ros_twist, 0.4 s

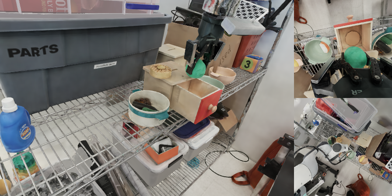R 654 -114 141, 12 2 -99, 14 99 4, 56. Camera 357 382 353, 61 -60 -51, -65 -75 10

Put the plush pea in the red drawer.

twist: {linear: {x: -0.023, y: 0.019, z: -0.007}, angular: {x: -0.01, y: -0.01, z: 0.15}}
gripper: {position: 0.016}
